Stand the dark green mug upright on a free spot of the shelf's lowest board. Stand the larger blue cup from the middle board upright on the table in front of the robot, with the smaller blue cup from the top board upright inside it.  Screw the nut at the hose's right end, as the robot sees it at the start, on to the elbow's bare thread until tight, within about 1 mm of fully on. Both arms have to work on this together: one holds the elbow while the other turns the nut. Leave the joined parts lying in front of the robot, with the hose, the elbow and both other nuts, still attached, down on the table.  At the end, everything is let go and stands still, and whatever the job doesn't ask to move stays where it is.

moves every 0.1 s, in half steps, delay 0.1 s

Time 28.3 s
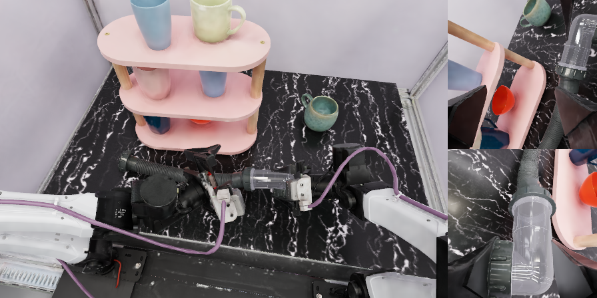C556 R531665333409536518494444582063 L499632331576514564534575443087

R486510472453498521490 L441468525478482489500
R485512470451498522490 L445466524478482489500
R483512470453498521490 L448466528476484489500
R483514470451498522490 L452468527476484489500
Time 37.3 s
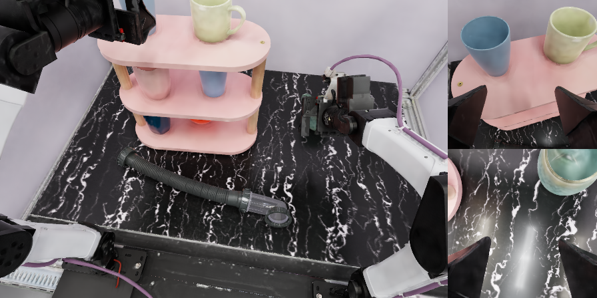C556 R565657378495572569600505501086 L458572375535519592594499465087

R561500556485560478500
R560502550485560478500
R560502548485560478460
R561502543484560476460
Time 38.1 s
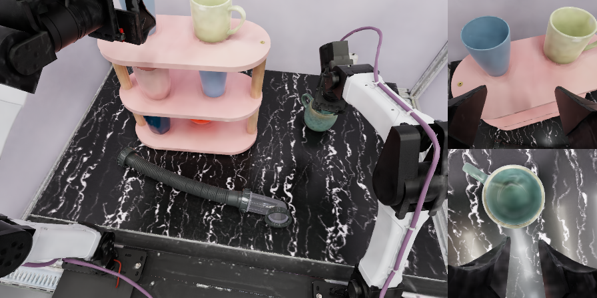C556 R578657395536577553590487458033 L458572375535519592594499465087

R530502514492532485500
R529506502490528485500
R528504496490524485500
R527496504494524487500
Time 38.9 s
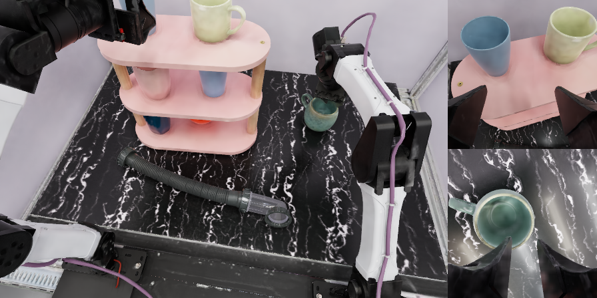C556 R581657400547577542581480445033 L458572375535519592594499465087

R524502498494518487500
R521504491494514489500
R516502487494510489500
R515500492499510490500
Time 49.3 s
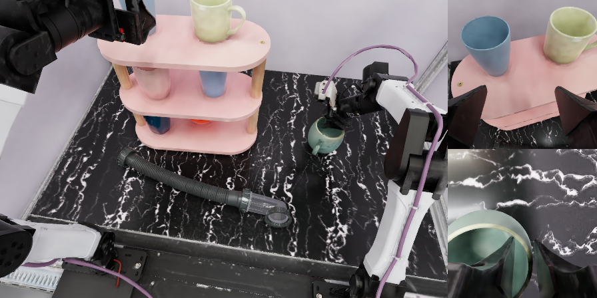C556 R575676394441574531524479595027 L458572375535519592594499465087

R522482499503504493500
R522480499503506493500
R522480499503504493500
R522474497503504493500
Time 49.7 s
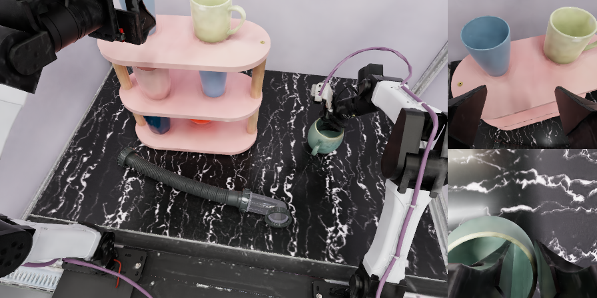C556 R575677394441574531524480595027 L458572375535519592594499465087

R519466493503504495500
R518446487503502495500
R518432483
R522412474
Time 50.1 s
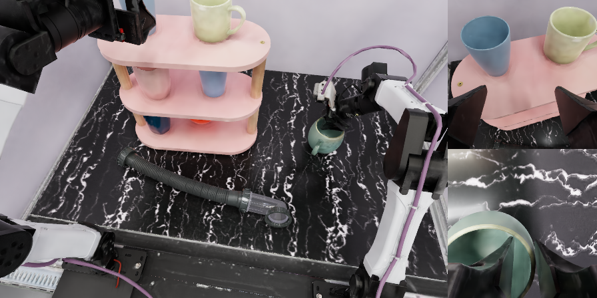C556 R577674392442575532526480595027 L458572375535519592594499465087

R524394474
R520390471508506499500
R515392467512510500500
R502414461515520504500
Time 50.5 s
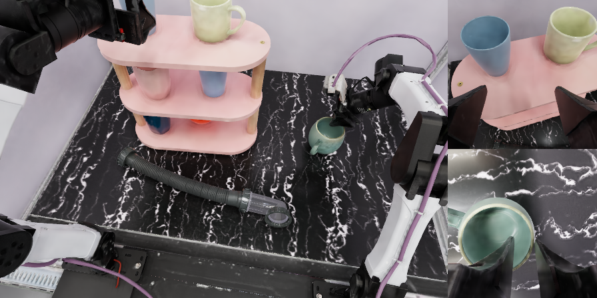C556 R581662388444575535529478593027 L458572375535519592594499465087

R493444455513530508500
R486470458516540512500
R486478474522548513500
R486476490528552512500
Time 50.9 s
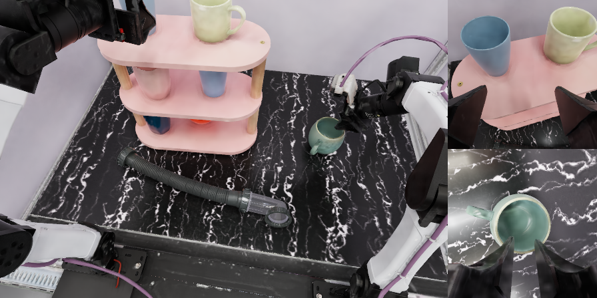C556 R579658376447572544544479587027 L458572375535519592594499465087

R486470500532554509500
R485466506534554509500
R481466507534554509500
R483468507534556511500
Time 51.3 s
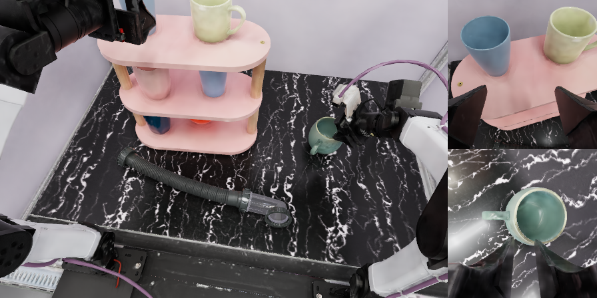C556 R577658370457566562565475571027 L458572375535519592594499465087

R487468506534556511500
R491468505536558511500
R491468505536558511500
R493468505536560513500
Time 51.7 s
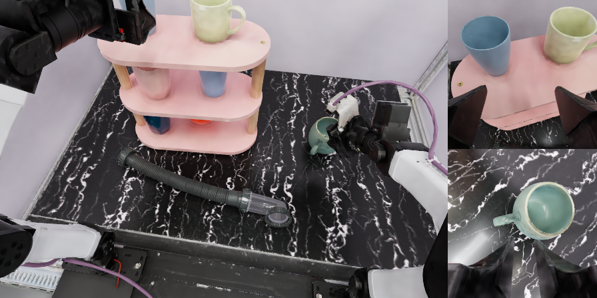C556 R573659364474558578583472548027 L458572375535519592594499465087

R493466505536560513500
R495468505536562513500
R496468503536564513500
R498470502537564515500
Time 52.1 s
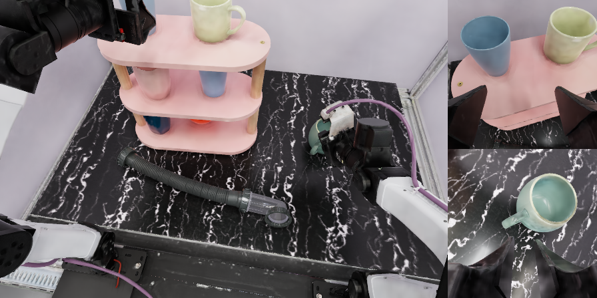C556 R569660361489550586592472528027 L458572375535519592594499465087

R502470500537566515500
R502472502537566517500
R502474500537568517500
R502476500537568517500
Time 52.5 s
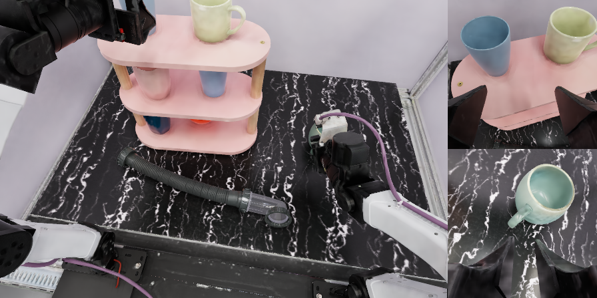C556 R565660358511540591597476499027 L458572375535519592594499465087

R504486499535568515500
R504500497533570515527
R505508495531570516527
R502512502533570515520
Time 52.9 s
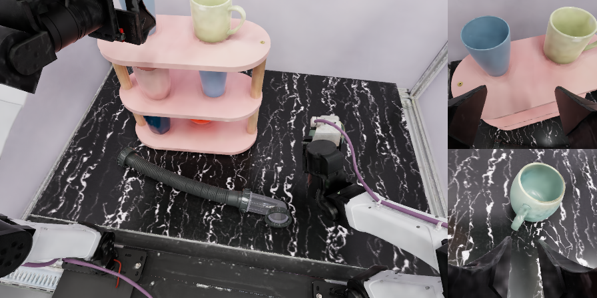C556 R563662357530534589595480475053 L458572375535519592594499465087

R501508510535566515500
R501492518534554513500
R498480525534544513500
R496478525530536512500
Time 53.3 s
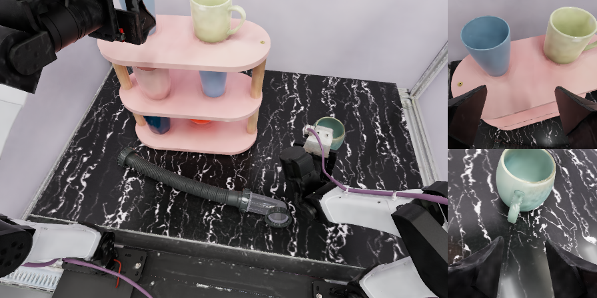C556 R564668357550530582587485453054 L458572375535519592594499465087

R492482526526530510500
R489492522521526507500
R492498515517522504500
R494500513514520502500
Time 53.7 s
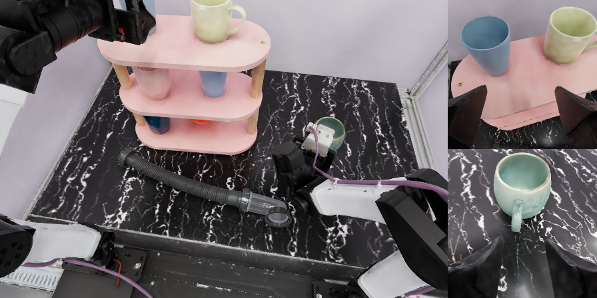C556 R563667360557526578582495443054 L458572375535519592594499465087

R492500513512520500500
R492498513510518499500
R492494511510514499500
R497492505508510497500
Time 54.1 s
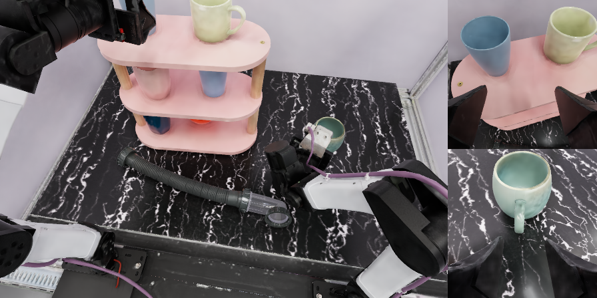C556 R562669361560525576579498438054 L458572375535519592594499465087

R498492502505508495500
R496490503505508495500
R496490503505506493500
R497490505505506495500
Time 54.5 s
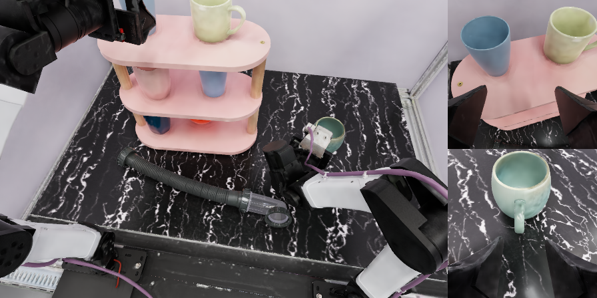C556 R562668361562524575577498437054 L458572375535519592594499465087

R498494502503504495500
R501494504
R498496502
hold
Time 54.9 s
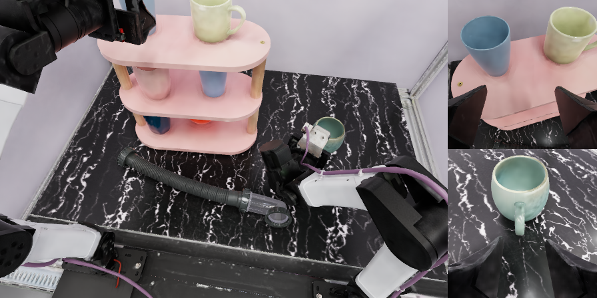C556 R562668361564522574576497435054 L458572375535519592594499465087

hold
hold
hold
hold
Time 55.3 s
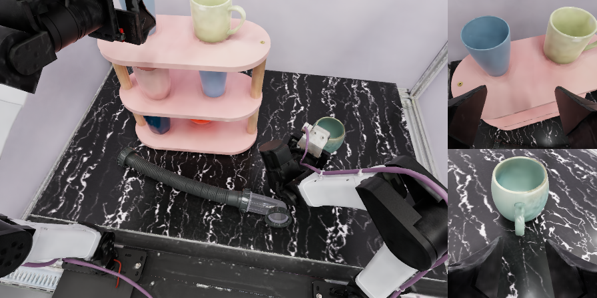C556 R562668361564521574576498435054 L458572375535519592594499465087

R503502508
R506504513
R516510526
R524514537
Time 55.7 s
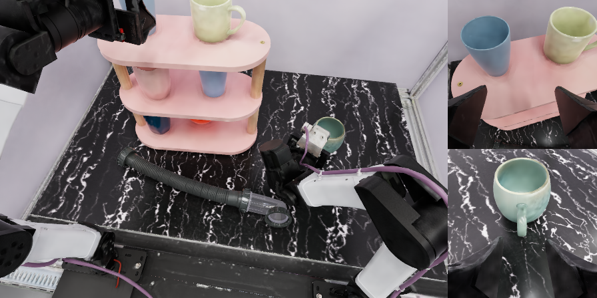C556 R562668362564521574576498435054 L458572375535519592594499465087

R536520549498500500500
R539520559
R533518558
R526514553501494504500
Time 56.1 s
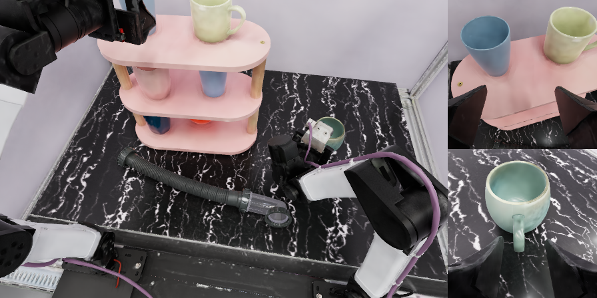C556 R568672368567521571574496432054 L458572375535519592594499465087

R516508542501492506482
R510504537501492506482
R506502527501492504472
R505502521501492504484
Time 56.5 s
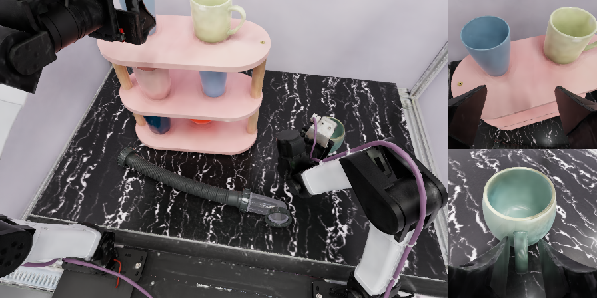C556 R571673373566521572574498433028 L458572375535519592594499465087

R502504514500494502489
R505504509
R505504507
R505502507
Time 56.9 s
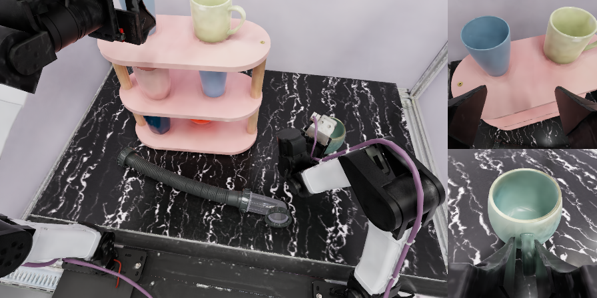C556 R571673374565521573575498434022 L458572375535519592594499465087

R505502507498496502477
R505502505498496502477
R505502503498498502485
R502502500498498500488
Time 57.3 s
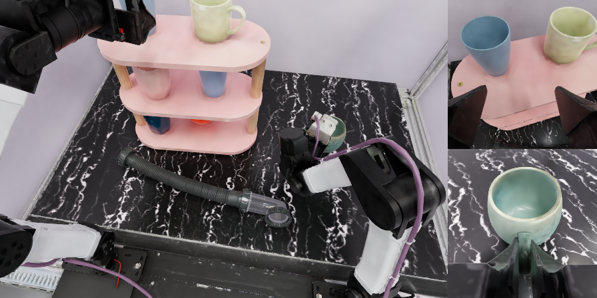C556 R571673375564521574575499434013 L458572375535519592594499465087

R500502498498498500488
R500502498498498500488
R500498498
R500492498
R497482496
R495470497
R480458489498494498490
R465448483500492500490
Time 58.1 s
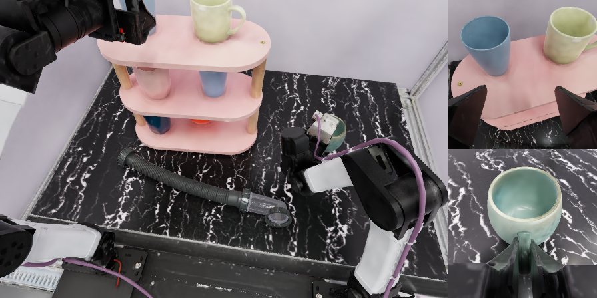C556 R571673374563524574577496436013 L458572375535519592594499465087

R440446475502486500490
R418444468508482501490
R421446471513484504490
R422450467515486506490
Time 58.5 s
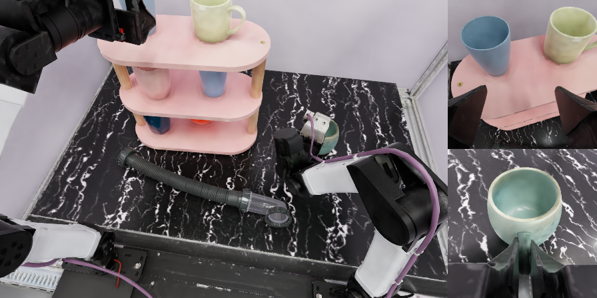C556 R561671371555526579583492445013 L458572375535519592594499465087

R430456462515488506490
R429458458513490506490
R424458455515490506490
R422454455517490508490
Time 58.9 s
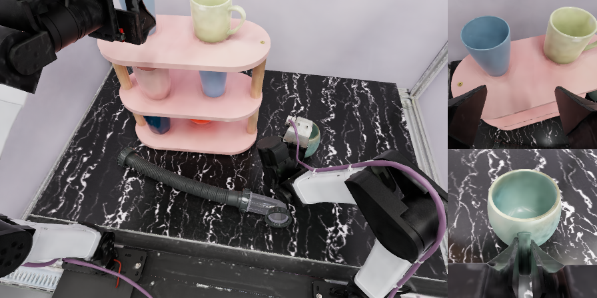C556 R549670366545528585589491456013 L458572375535519592594499465087

R429450458520492509490
R433446457520494509490
R433444457520496509490
R435442459520496509490
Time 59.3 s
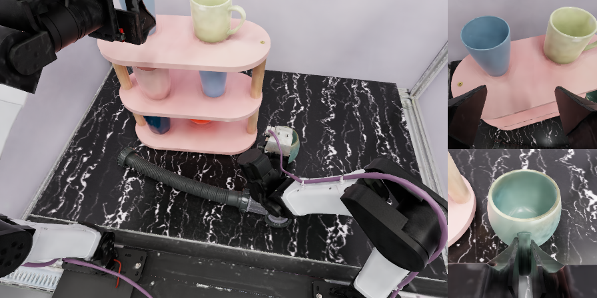C556 R534671358532529590595491469013 L458572375535519592594499465087

R430438462522496509490
R424436467520494511490
R421434469520494513490
R417434470520494513490
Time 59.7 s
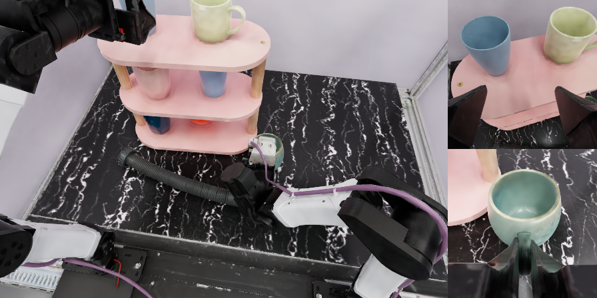C556 R523670353523529593597490479013 L458572375535519592594499465087

R421438471520496513490
R429442472520498511490
R451450481518504511490
R463458485518506509490
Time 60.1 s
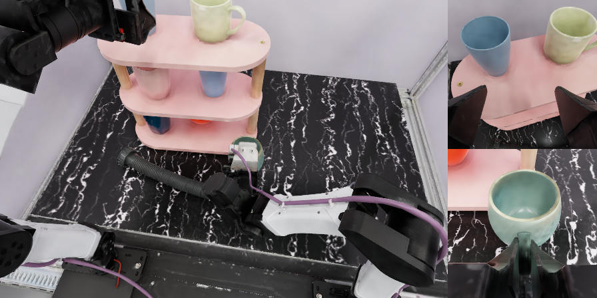C556 R510667347512529595599494490013 L458572375535519592594499465087

R472460490517508508490
R470460490517508508490
R471456492517508508490
R471454492518508509490
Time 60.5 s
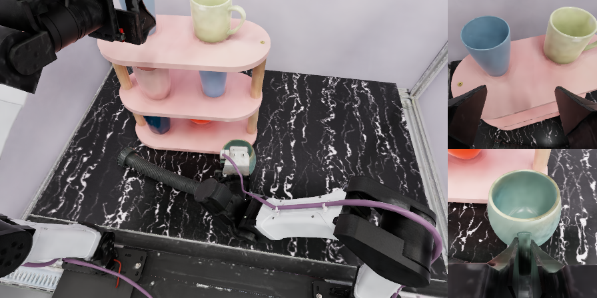C556 R506667345509529595600493493013 L458572375535519592594499465087

R479454495518510509490
R483456496518510509490
R486458498516510510490
R483458496516510510490
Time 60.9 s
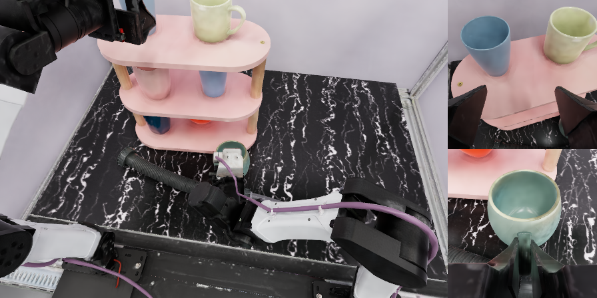C556 R503667344506529596600493496013 L458572375535519592594499465087

R484456498518510509490
R486456500518510509490
R492458501516512510490
R495456505518514511490
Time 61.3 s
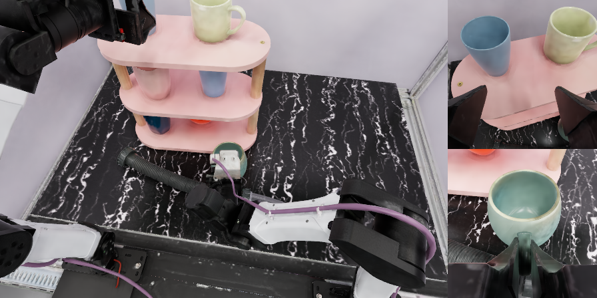C556 R502667343505529596600493497013 L458572375535519592594499465087

R495456505518514511490
R495456505518514511490
R497458505516512510490
R501466506514512510490
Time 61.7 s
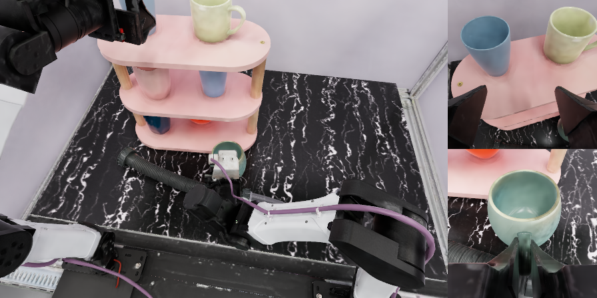C556 R500665343505526596600494496013 L458572375535519592594499465087

R507476505509510507490
R509486505507508505490
R506492501504504501490
R504496499
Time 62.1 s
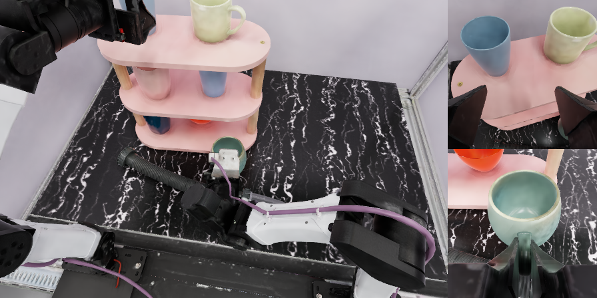C556 R501662344509522597600498491013 L458572375535519592594499465087

R502498500
hold
hold
R502504498
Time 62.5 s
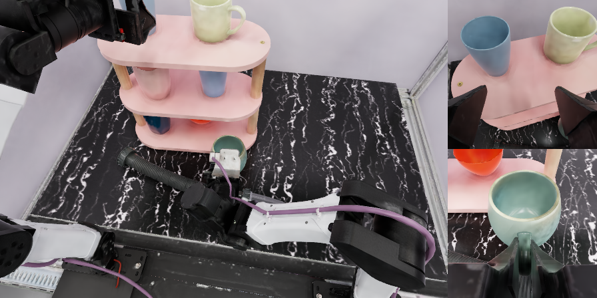C556 R501661344510521597600498491013 L458572375535519592594499465087

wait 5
R501502506
R502500512
R501498532
R499496549
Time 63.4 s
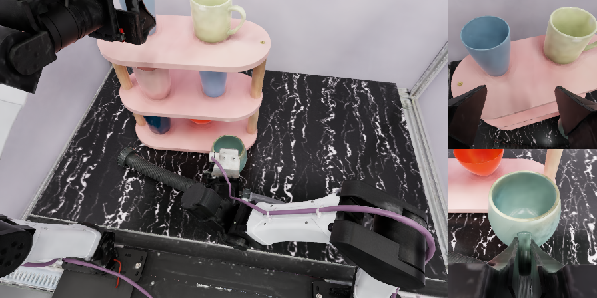C556 R500661344509521597600497491013 L458572375535519592594499465087

R501496573498496502490
R499496585
R489500589498494502490
R481502586498492502490
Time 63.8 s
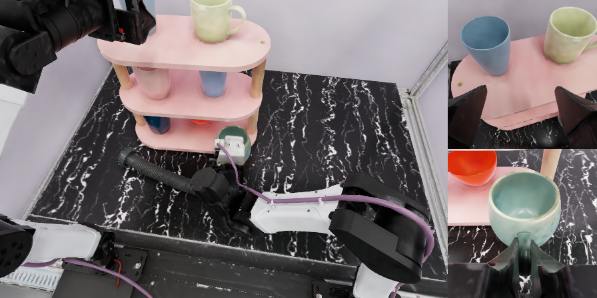C556 R505660354512521597599497489013 L458572375535519592594499465087

R473502561498490502490
R474502556499490504490
R475502552499490504490
R475502548501490506490
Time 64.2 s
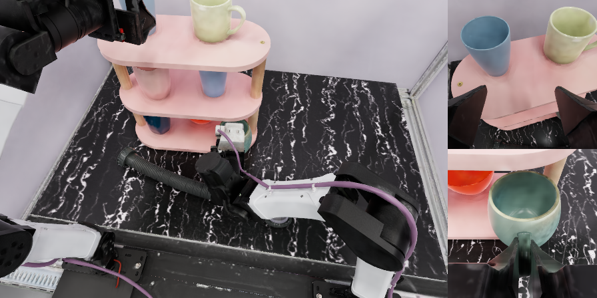C556 R504661362511522597599495490013 L458572375535519592594499465087

R479508546501492506490
R478510540501494506490
R474508532501494508490
R476510528501494508490
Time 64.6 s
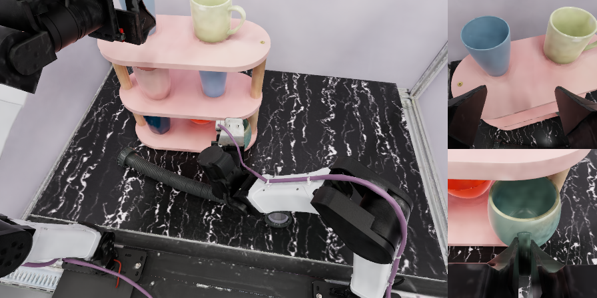C556 R505663365511523597599494491013 L458572375535519592594499465087

R477508524503494510490
R479510521503494510490
R481514519501494508490
R482520517501494506490
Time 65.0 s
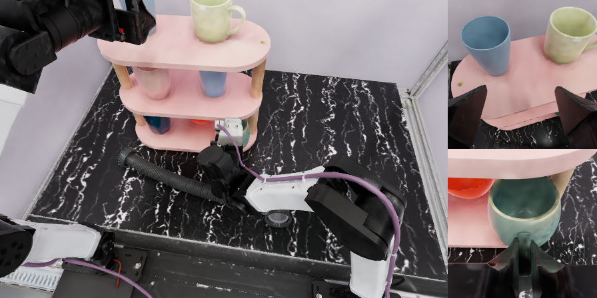C556 R504664366510522597599495491013 L458572375535519592594499465087

R484520517501494506490
R486520516501496506490
R488518514499496506490
R488514514499496504490
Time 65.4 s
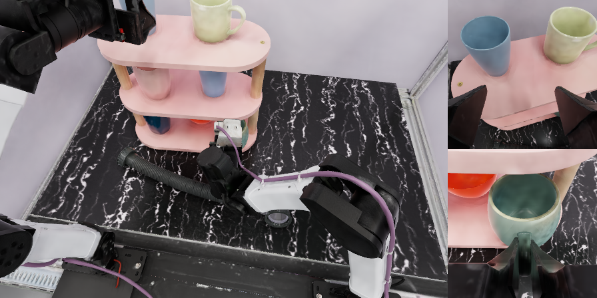C556 R503665367509522597600496491013 L458572375535519592594499465087

R490512514499496504490
R490514514499496504490
R490514514499496504490
R490512512499496504490
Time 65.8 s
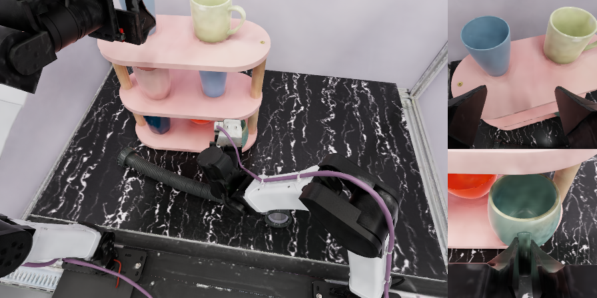C556 R503665367509521597600497491013 L458572375535519592594499465087

R489512508
R490510503
R492510499
R495510497
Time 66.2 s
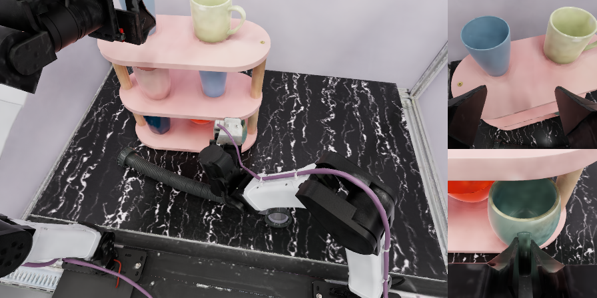C556 R502665369508521597600499492013 L458572375535519592594499465087

R497510496
R497510496
R499508496
R499508496
R499508496
R499508496
R499508496
R499508496
R499508496
R499508496
R499508496
R499508496498498498533
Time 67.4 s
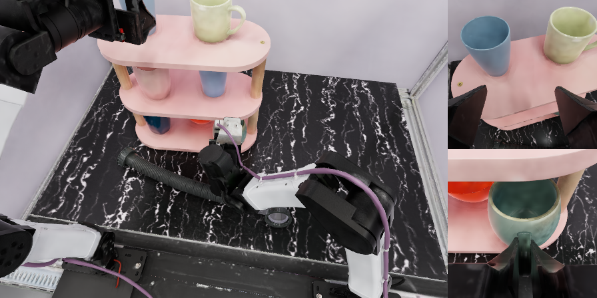C556 R502665369508521597600499492013 L458572375535519592594499465087

R502508498497498496533
R504506497500500498530
R508498499
R508494501
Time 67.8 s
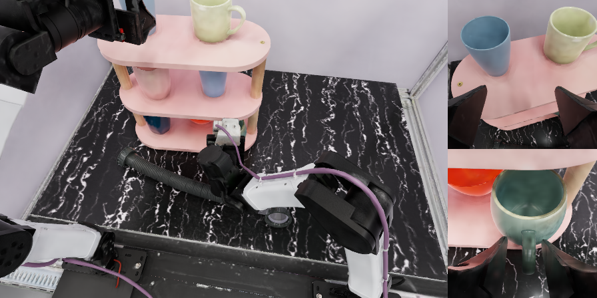C556 R501667368505524597600498495045 L458572375535519592594499465087

R508492501
R508492501
R507492493
R508490485
R504488461
R503484437
